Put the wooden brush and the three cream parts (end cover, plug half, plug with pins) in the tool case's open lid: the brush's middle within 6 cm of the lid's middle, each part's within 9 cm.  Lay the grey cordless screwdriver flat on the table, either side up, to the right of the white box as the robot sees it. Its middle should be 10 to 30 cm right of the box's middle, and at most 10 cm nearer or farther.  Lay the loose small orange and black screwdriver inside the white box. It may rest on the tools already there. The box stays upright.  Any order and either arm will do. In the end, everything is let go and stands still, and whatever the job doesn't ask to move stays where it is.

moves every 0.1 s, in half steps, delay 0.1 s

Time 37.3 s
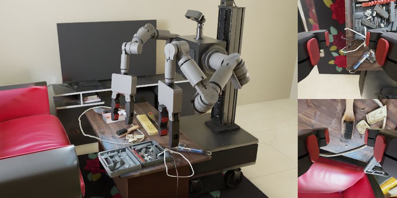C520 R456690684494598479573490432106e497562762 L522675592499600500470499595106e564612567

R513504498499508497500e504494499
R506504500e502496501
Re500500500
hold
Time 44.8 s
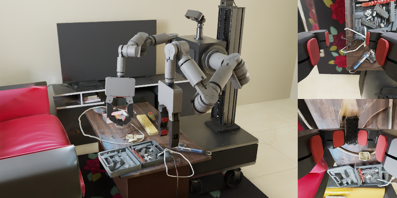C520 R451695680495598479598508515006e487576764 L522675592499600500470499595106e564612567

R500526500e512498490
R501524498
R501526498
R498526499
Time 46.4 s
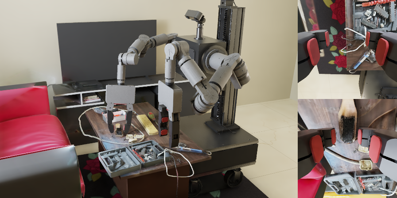C520 R451705681495598479599508515072e489579761 L522675592499600500470499595106e564612567

R500480500500500500509
R500464500500500500527
R498448499500500500528
R500440500500500500508
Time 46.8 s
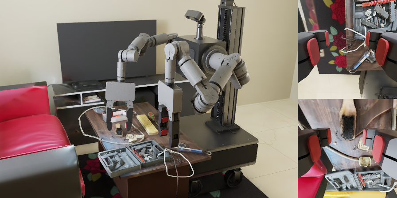C520 R451700681496598479599508515102e489576762 L522675592499600500470499595106e564612567

R500438500
R501464498
R501490498
hold
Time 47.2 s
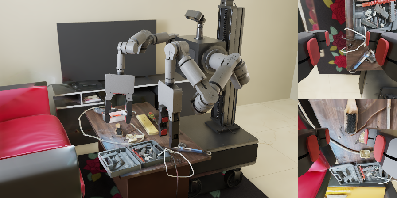C520 R450689680495598479599509514106e491572762 L522675592499600500470499595106e564612567

hold
hold
hold
R494498511e491492512
R479494541503498503500e480478527
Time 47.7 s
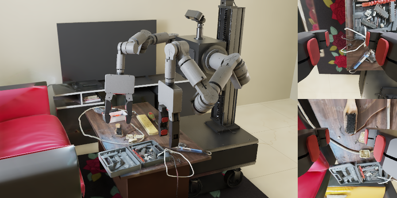C520 R451690681496598479599508515106e490570764 L522675592499600500470499595106e564612567

R462490582509494505500e471464545
R456488622514494503500e468456561
R460490653517498500500e467448573
R470490676518502498500e471442585
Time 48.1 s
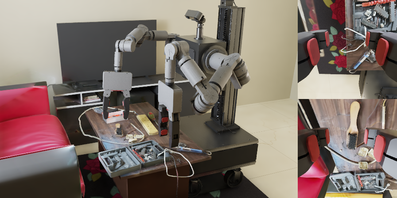C520 R444689700494599486598508519106e485563773 L522675592499600500470499595106e564612567

R489490677517504493500e479442588
R506492661514504490500e486452580
R515494629510504491500e493460568
R514496579506504494500e498476542
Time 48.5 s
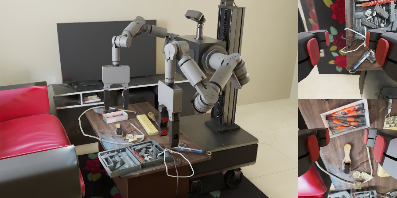C520 R443687736499600498598501518106e481553789 L522675592499600500470499595106e564612567

R504498529e500490517
R501498504
hold
hold
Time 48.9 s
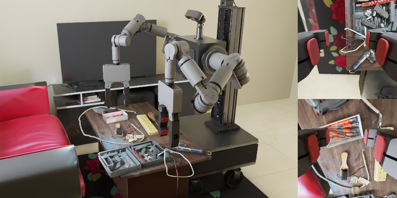C520 R444687743501600501599499517106e480550793 L522675592499600500470499595106e563612568

hold
L494500506502498501500e497500503
L476504525506490500500e488500510
L455508550511478500500e474502520
L433510574515468501500e463502531
L418512592517462500500e456502539
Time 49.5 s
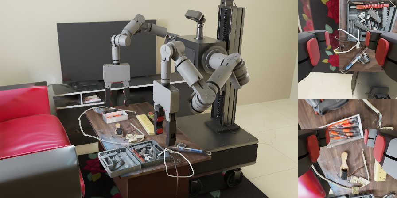C520 R444687743501600501599499517106e480550793 L516676600499600506459494591106e560612571

L404514608520454499500e448500551
L396514618520448497500e445498559
L391516625519446494500e441494568
L389518626517444493500e443488575
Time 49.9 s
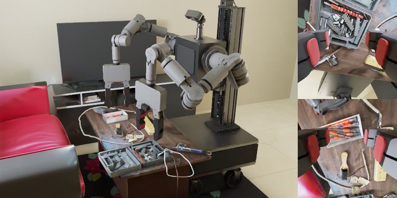C520 R444687743501600501599499517106e480550793 L495679623496598520430483569106e549611582

L392520623513442492500e446484580
L398522618510442491500e448480585
L407522611508444490500e455478588
L417524600505448491500e463478585
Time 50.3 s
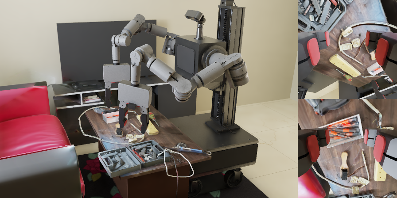C520 R444687743501600501599499517106e480550793 L471684651492596527405485526106e538608601

L426524588502452494500e472478579
L435522574501456496500e478480573
L447520559501462498500e483480564
L462514548499472497500e489482554
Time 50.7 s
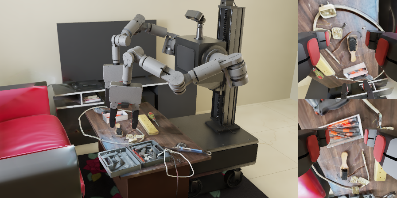C520 R444687743501600501599499517106e480550793 L459688665488596525401488497106e532604615

L471510532498480499500e491482543
L482504519500488500500e496492522
L494502506e499496508
hold
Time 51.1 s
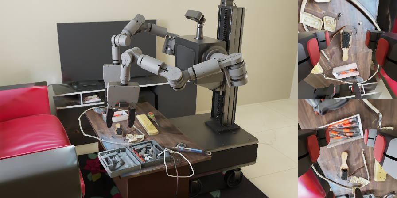C520 R444687743501600501599499517106e480550793 L454691671486596523402489484106e531601622

hold
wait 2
L498506510
L497514520
L496510516
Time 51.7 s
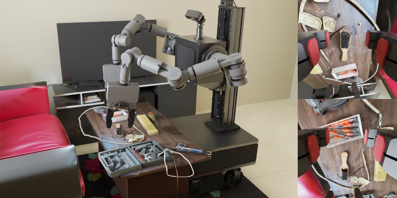C520 R444687743501600501599499517106e480550793 L453691672485596523402489484106e531601623

L499510515
L497514520
L499510515
L499510515500502500500
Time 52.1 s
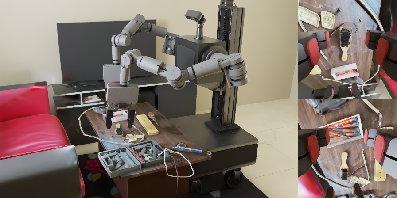C520 R444687743501600501599499517106e480550793 L453694675485596523402489484106e531601626

L498516518
L497516520500502500492e499496508
L498516518500502500492e498498506
L498516518
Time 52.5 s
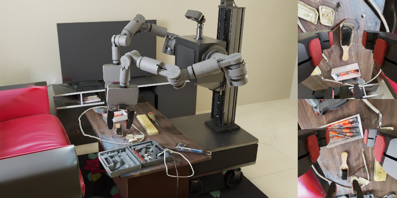C520 R444687743501600501599499517106e480550793 L452697679486596523402489485095e530600629

L498516516502500501493e500506506
L499516515502500501488e501506504
L498518512
L498516510500502500496
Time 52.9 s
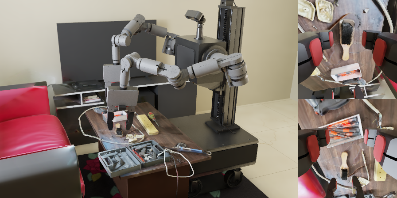C520 R444687743501600501599499517106e480550793 L451700682485596524402489485089e530601630

L498516510500502500493
L500516506500500500506
L499518502500500500492
L500516500
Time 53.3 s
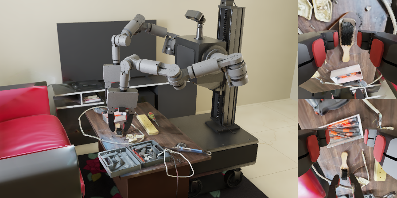C520 R444687743501600501599499517106e480550793 L451704683485596523402489485069e530600631

L500514500500500500489
L500510500500500500472
L500508500500500500493
L500506500500500500461
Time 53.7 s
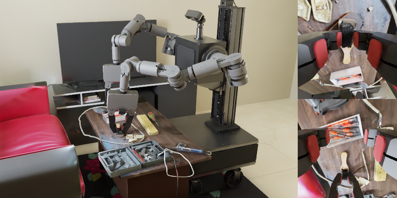C520 R444687743501600501599499517106e480550793 L451706683486596524402489485044e530601632

L502504501500500500460
L500502500500500500481
L500502500
hold
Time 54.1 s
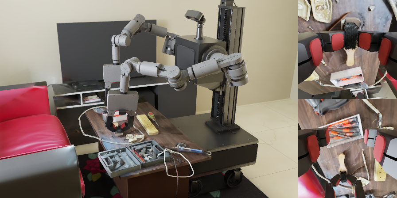C520 R444687743501600501599499517106e480550793 L452707683486596524402489485003e530602632

hold
L500490500
L500478500
L499456502
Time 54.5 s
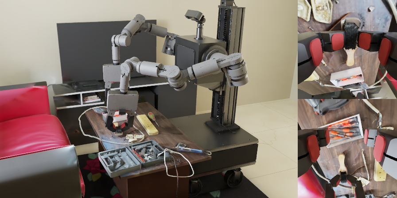C520 R444687743501600501599499517106e480550793 L451705683485596523402489486003e530600632

L500440500
L498436499
L499440502
L499442502
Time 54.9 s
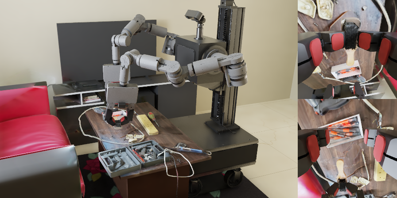C520 R444687743501600501599499517106e480550793 L451694683485596523402488486003e530594631

L500440500
L499466502
L500492500
hold
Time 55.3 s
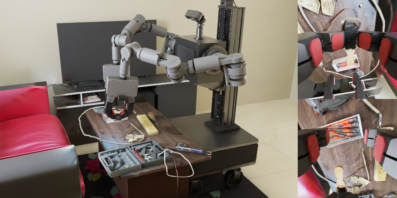C520 R444687743501600501599499517106e480550793 L451685684485596524402488485003e530589631

hold
L500504481e500504487
L502510424501496496498e501512456
L507518351501490492498e505522408
L521524295502486490498e517526383
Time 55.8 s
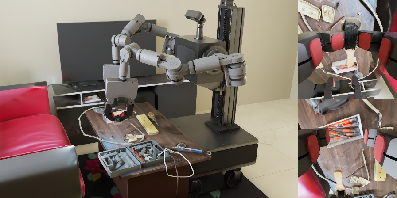C520 R444687743501600501599499517106e480550793 L452686673486596524402490483003e531591624

L538522259502484490498e532532358
L559516243502482490498e548530356
L572508252503482492498e560524364
L579502282501486496498e566520381
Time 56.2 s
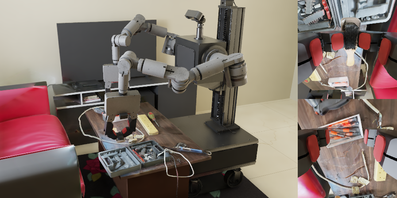C520 R444687743501600501599499517106e480550793 L463690616490597524405498470003e539597595

L573498328499488497498e558512410
L547496398499492497498e537506450
L520498463e513500481
L504500495
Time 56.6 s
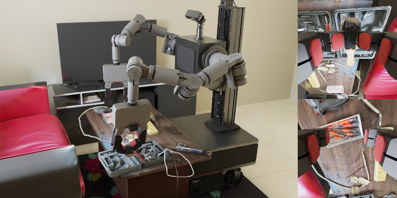C520 R444687743501600501599499517106e480550793 L473690592491597522407499464003e547599581

hold
hold
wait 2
L499510502
L499522502
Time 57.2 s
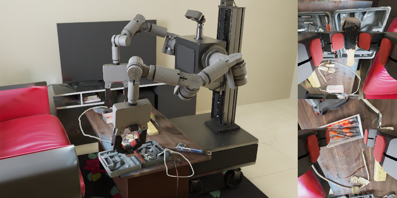C520 R444687743501600501599499517106e480550793 L473690592490597523407499464003e548599581

L500528500
L501528498
L501526498
L500526500
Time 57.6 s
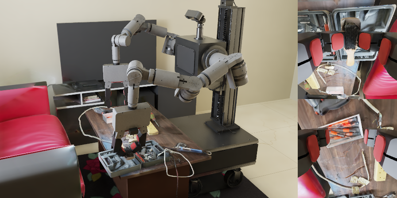C520 R444687743501600501599499517106e480550793 L473695593490597523406499465003e548602581

L500520500e501524504
L500514500e501522504
L502510501
L502508501
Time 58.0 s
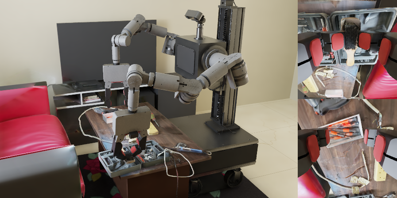C520 R444687743501600501599499517106e480550793 L473699592490597522407499464003e548605581

L501502498500500500540
L501498498500500500540
L500494500500500500538
L500494500500502500516
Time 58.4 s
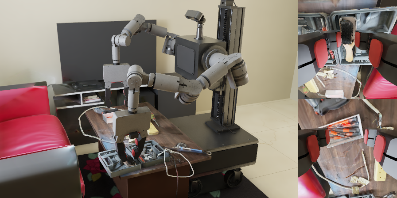C520 R444687743501600501599499517106e480550793 L473700592491597523406499465052e548606582

L500494500500500500510
L500494500e499508504
L500488500500500500507e498504506
L500482500500500500513
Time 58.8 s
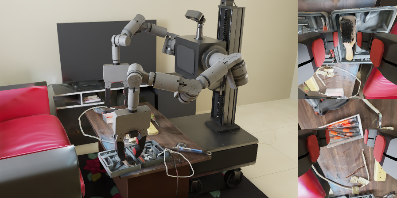C520 R444687743501600501599499517106e480550793 L473698593491597523406499465074e547604582

L501464498500500500532
L500448500500500500538
L500450500500500500509
L500462500
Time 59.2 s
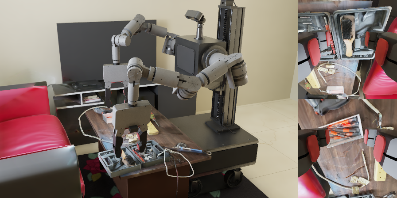C520 R444687743501600501599499517106e480550793 L473689592490597523406499465106e547601583

L500478500
L500494500
hold
hold
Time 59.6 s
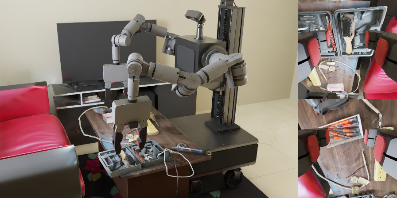C520 R444687743501600501599499517106e480550793 L473686592490597523406499465106e546598584

hold
L501504515498502499500e495506507
L501518556492506493500e478516532
L504532606486508486500e458522570
L505532644482512485500e448528598
L505524663478512490500e449530618
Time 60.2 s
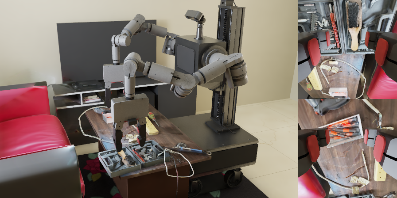C520 R444687743501600501599499517106e480550793 L473690608498599516405503469106e541602593

L505512674478512496500e460530624
L505500663482510502500e471522617
L505492634488508504500e482514596
L504492582492504504500e491506561
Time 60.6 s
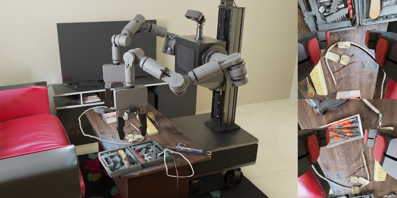C520 R444687743501600501599499517106e480550793 L474692643500600502403501476106e533607616

L502496530e498502523
hold
hold
hold
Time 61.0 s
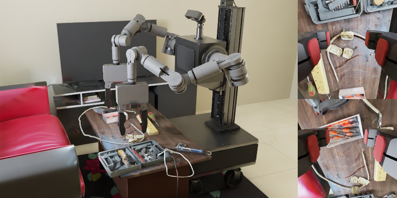C520 R444687743501600501599499517106e480550793 L475691650499600500403499477106e532608622

hold
L500512500500498500491
L502522501500498500491
L502526501500496500496
L500526500500496500494
L500526500500496500492
